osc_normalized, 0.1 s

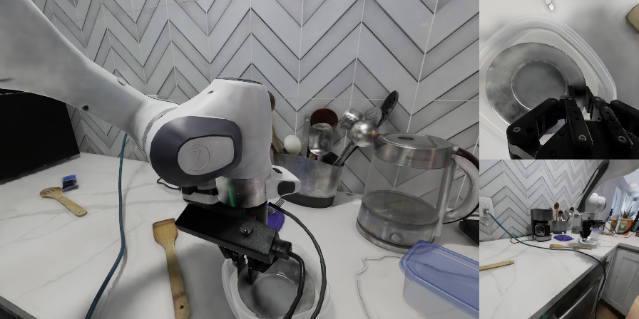R 531 -250 25, 0 0 -100, -6 100 0, 18. Camera 247 -427 382, 78 51 -36, 53 -84 -3

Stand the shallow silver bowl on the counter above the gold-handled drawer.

[-0.004, 0.008, 0.049, -0.003, 0.000, -0.001, 1.00]
